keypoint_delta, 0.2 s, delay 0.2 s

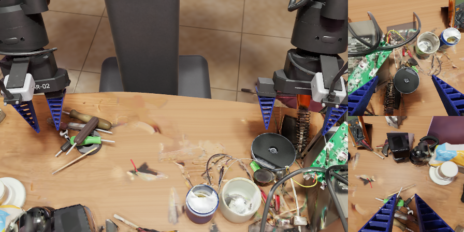R -248 594 334, 11 82 -56, -99 3 -14, 37. L 228 571 320, -7 84 -54, -99 0 12, 103. Camera 753, 0 86 52, 100 0 0

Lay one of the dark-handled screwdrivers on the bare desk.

R512504501496512516486514524 L524495501500499501500499501
